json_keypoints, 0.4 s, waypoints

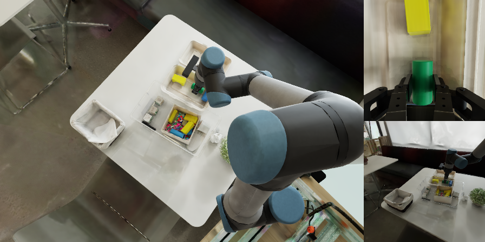R 527 -117 36, 11 3 -99, 34 -94 1, 27. Camera 274 197 945, 19 -16 -97, -64 -77 0
{"arm": {"points": [514.3, -121.1, 154.9, 519.4, -95.1, 35.5, 535.5, -139.2, 35.8]}}

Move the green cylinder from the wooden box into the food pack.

{"arm": {"points": [514.3, -121.1, 154.9, 517.4, -89.4, 35.5, 537.6, -144.8, 35.8]}}
